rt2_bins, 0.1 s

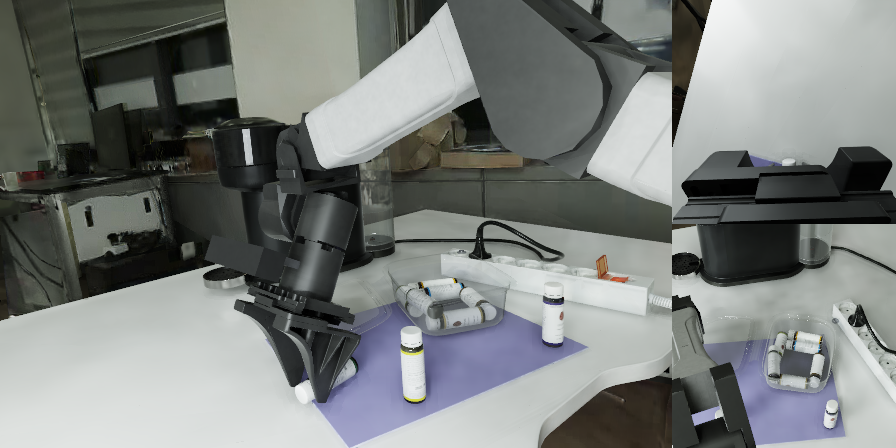R 478 152 23, -13 48 -87, 97 25 -1, 43. Camera 71 313 294, 87 -45 -22, -47 -88 -9

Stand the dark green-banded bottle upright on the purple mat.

0 128 127 128 128 129 128 109
